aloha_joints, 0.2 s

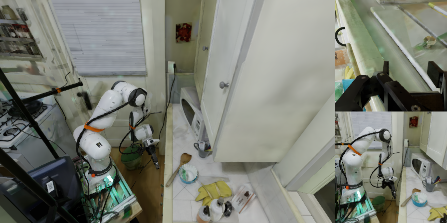R joints 13 43 0 -134 -65 113 93, 322 -123 -44, -18 -90 -41, 17 38 -91, 60. Camera -10 -688 1025, 46 62 -63, 80 -60 0
[0.228, 0.747, -0.006, -2.344, -1.139, 1.980, 1.625, 0.69]

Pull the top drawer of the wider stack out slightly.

[0.254, 0.883, -0.027, -2.258, -1.151, 1.978, 1.729, 0.69]
